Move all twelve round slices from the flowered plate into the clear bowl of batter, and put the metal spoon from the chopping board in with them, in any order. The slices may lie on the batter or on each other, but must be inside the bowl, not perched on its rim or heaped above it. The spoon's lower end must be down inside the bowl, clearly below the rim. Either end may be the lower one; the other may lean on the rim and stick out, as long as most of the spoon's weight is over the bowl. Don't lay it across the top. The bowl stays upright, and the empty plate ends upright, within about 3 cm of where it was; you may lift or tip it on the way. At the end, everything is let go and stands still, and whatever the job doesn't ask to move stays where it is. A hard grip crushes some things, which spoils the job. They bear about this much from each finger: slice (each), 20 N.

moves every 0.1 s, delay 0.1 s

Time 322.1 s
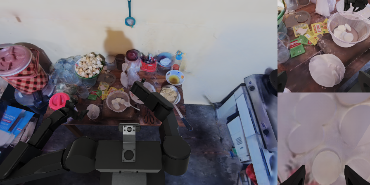C559 R500800423495597522585516450054e547734360 L411750367549557566580500440099e354710267

hold
R501503499
R501505499499500501500
R501507498
R502506498498500501500
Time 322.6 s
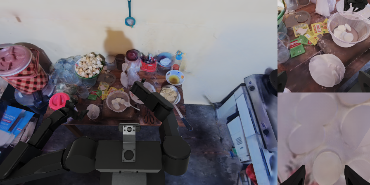C559 R500801423494597522585516451054e547734360 L411750367549557566580500440099e354710267

R501504498
R502502499
R502502499
R502502499
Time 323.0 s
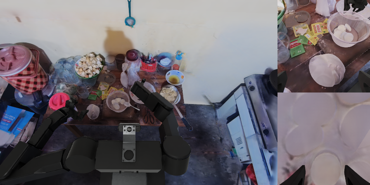C559 R500802423494597521586516451054e547734360 L411750367549557566580500440099e354710267

R501502499
R502501499
R502501499
hold
R501501499
R501502498
R500502498499500500495
R500503499500499500495
R500502500500500500495
R501501500
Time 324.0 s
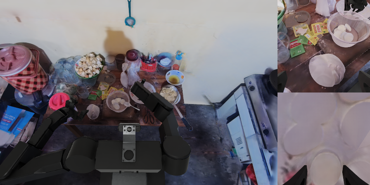C559 R500802422493598521586517451048e547734360 L411750367549557566580500440099e354710267

R502502500500500500495
R502501500500500500495
R501501499500500500495
hold
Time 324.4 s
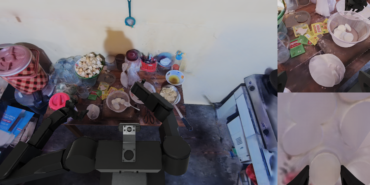C559 R500803422493598521586517451042e547735360 L411750367549557566580500440099e354710267

hold
hold
R500495500500501499495
R499491500500502499495
R497480502501500500495
